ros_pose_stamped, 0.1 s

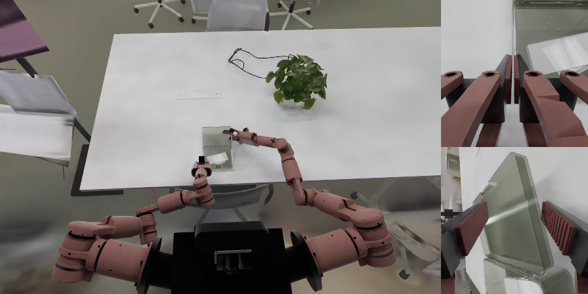R 634 -50 56, 51 68 -53, -11 -55 -83, 57. L 480 86 51, 65 0 -76, 0 -100 0, 2. Camera -112 32 1236, 49 -3 -87, -5 -100 1
right_pose: {position: {x: 0.6337, y: -0.0502, z: 0.0557}, orientation: {x: -0.856, y: 0.172, z: -0.209, w: 0.440}}
right_gripper: {position: 0.0570}
left_pose: {position: {x: 0.4799, y: 0.0858, z: 0.0510}, orientation: {x: 0.939, y: 0.003, z: 0.345, w: 0.000}}
left_gripper: {position: 0.0020}

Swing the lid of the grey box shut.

right_pose: {position: {x: 0.6295, y: -0.0464, z: 0.0651}, orientation: {x: -0.869, y: 0.053, z: -0.257, w: 0.419}}
right_gripper: {position: 0.0571}
left_pose: {position: {x: 0.4799, y: 0.0859, z: 0.0511}, orientation: {x: 0.939, y: 0.003, z: 0.345, w: 0.000}}
left_gripper: {position: 0.0000}
